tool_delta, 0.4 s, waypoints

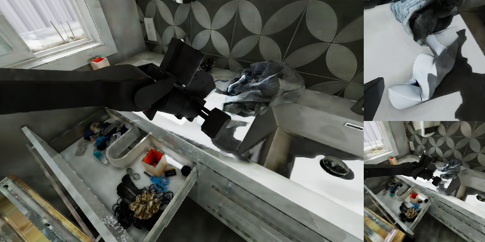R 59 284 307, 60 67 44, 60 -1 -80, 85. Camera 361, -4 71 70, 100 6 0

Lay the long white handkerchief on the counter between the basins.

R505500473500500500499
